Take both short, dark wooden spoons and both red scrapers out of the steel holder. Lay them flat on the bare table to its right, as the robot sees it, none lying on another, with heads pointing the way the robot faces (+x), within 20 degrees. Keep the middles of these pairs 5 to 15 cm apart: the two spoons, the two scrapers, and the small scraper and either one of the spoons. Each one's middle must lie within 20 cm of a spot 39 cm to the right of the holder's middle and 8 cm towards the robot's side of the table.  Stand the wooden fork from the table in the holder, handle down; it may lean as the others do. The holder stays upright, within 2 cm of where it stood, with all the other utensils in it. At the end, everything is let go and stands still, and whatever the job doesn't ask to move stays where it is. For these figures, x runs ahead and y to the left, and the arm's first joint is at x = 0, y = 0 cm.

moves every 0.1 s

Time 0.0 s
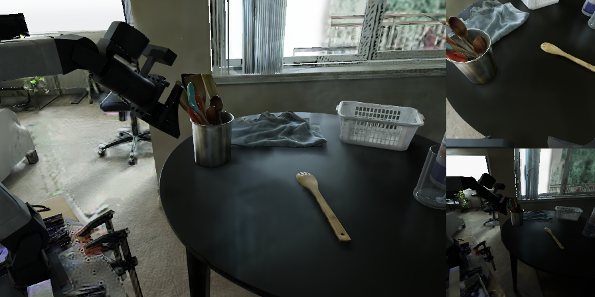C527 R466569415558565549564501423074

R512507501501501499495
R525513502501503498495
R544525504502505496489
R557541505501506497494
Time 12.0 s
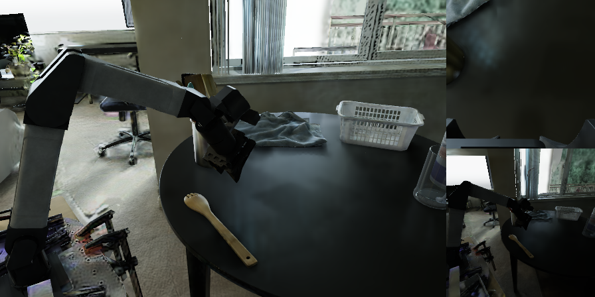C527 R501604423536578551575509434052

R505413565521475483500
R502414564521475483500
R499419562520475485500
R497425561520474486500
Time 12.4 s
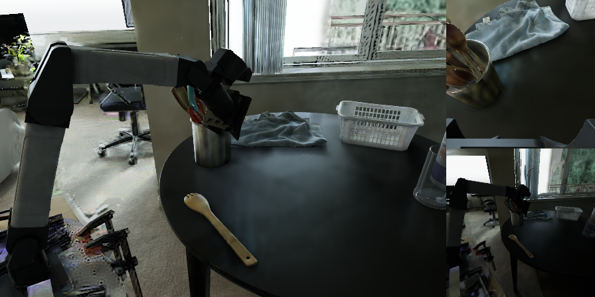C527 R501584437531565569588509452052

R496435563519474488500
R493447563517474490500
R489461568516474491500
R484468572516474490500
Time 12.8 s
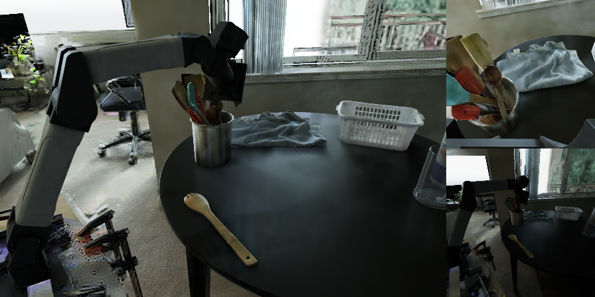C527 R500566456516549586598505479052

R482481573515476491500
R482490572515478491500
R485497562514482491500
R491498554513486491500
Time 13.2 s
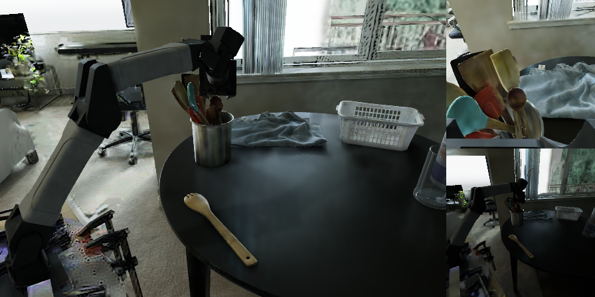C527 R494568473499543590600504499052

R498492541512491491500
R503485534513494490500
R505480525512496490500
R506477520511497490500
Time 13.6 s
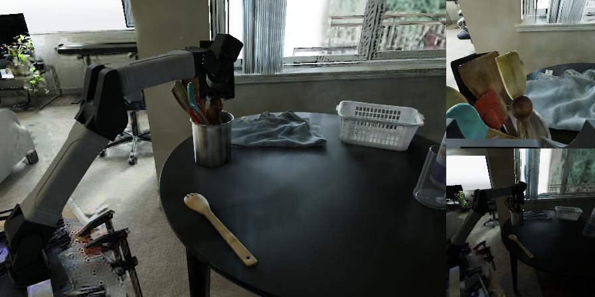C527 R492571480494539592600503506052

R506480517510498492500
R505481517509498492500
R505482517509498492500
R505483516508499493500
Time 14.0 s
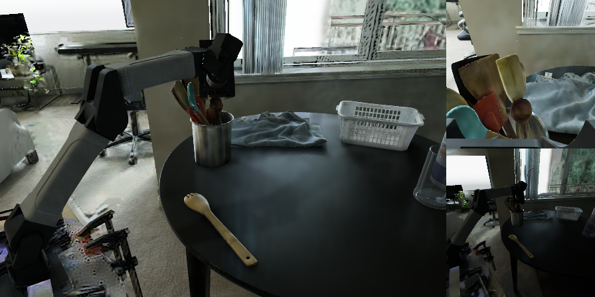C527 R492570481493538592600501506052

R505484515508499493500
R504487512506499495500
R504491507504500496500
R503495503502500498500
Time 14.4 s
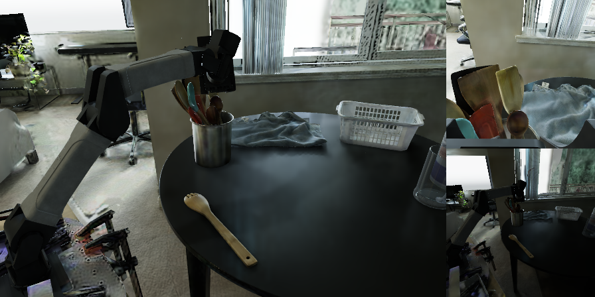C527 R493567484494533594600494508052

R502499500
hold
hold
hold
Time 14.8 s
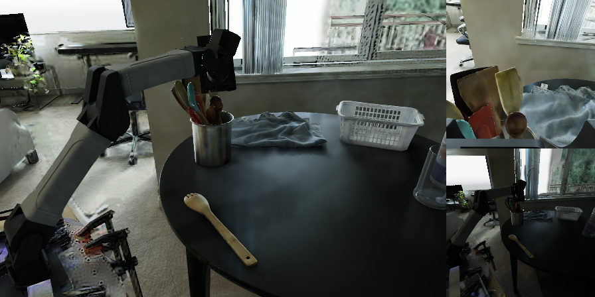C527 R494566485494532594599494508052

hold
R500504501
R499507504500500500500
R498512508500500498500
R497517512
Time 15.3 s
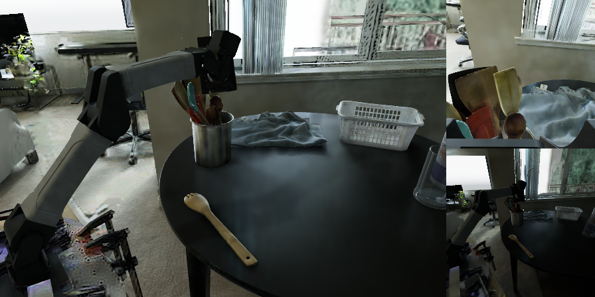C527 R494567486494532595599493508052

R496521514499499497500
R496519516500499495500
R499518516500500494500
R501521515500500495500
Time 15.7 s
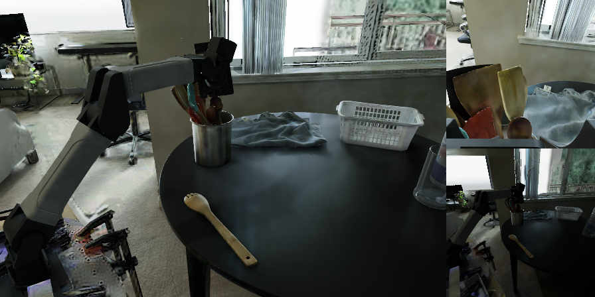C527 R492571490493531595599491510052

R502522514499501496500
R502523514499501496500
R502521513498501497500
R502519513499501497500
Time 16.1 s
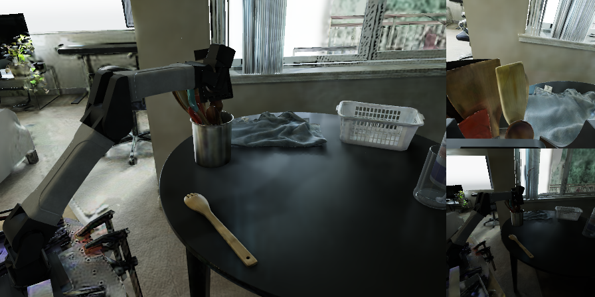C527 R491577495493532594599489511052

R501516513
R502511513500501497500
R502504512501501497500
R502501511501502497500
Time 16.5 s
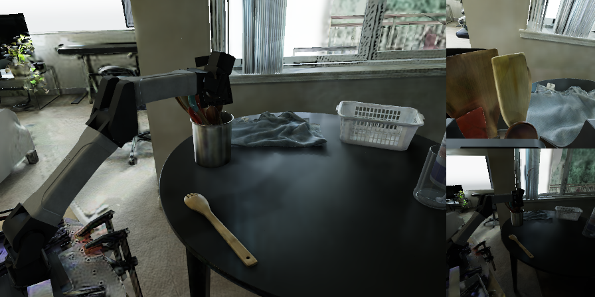C527 R491582498493533594599489512052

R502500507501502497500
R502500506500502497500
R503500504
R503501503
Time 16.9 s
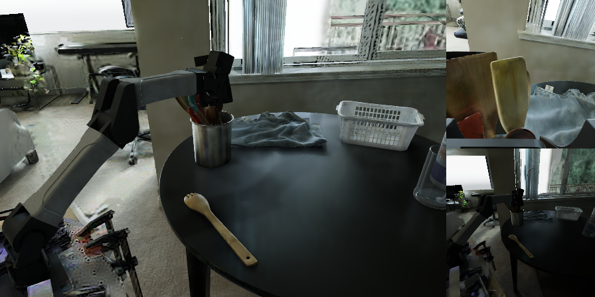C527 R492581500494532594599488511052

R501502501
R501503501
R501502501
R500502500
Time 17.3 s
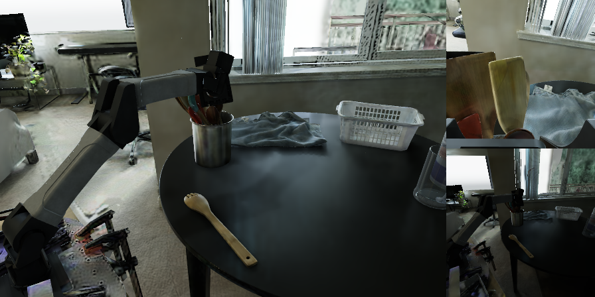C527 R492581500495532594599487510052

R500502500
R500502499
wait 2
R499502499
hold
R499502499
R499502499
R499502499
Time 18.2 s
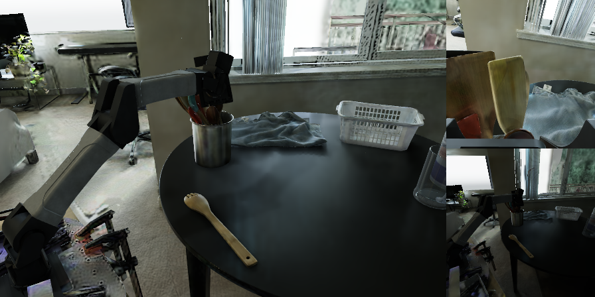C527 R492582500495533594599487510052

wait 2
R500498500
R500497500
R500497500
R500496500
R500496500
R500496500
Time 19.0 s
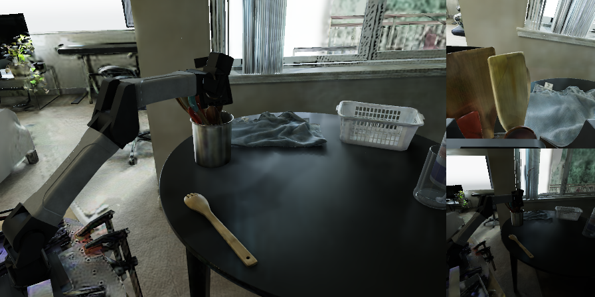C527 R492583500495534594599488510052

R500496500
R500496500
R500496500501500500474
R500496500501500500474
R500496500501500500484
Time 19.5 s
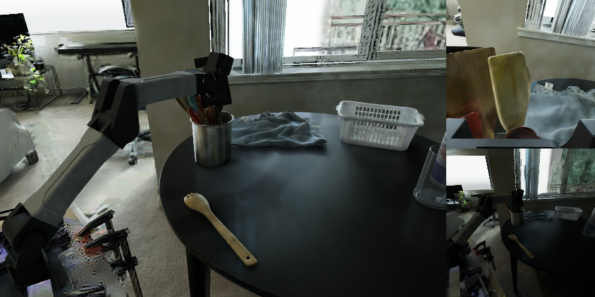C527 R492583500495534594599488510042

R501496500501500500485
R501496500501500500485
R501496500501500500485
R501496500
R501497500
R501497500
R501497500
R500497500
R500497501
R500497501
R500497501
R500497500
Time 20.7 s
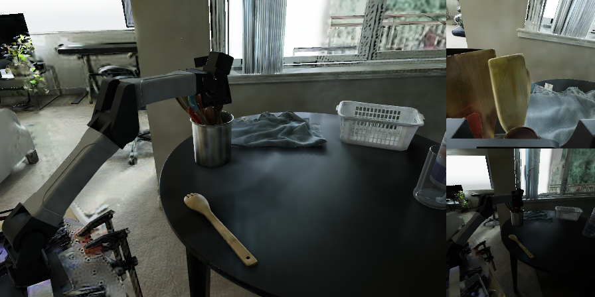C527 R492582500495533594599488510042

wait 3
R500495498
R500489495
R499475489502499499490
R496460485503499498490
R493443480506500496490
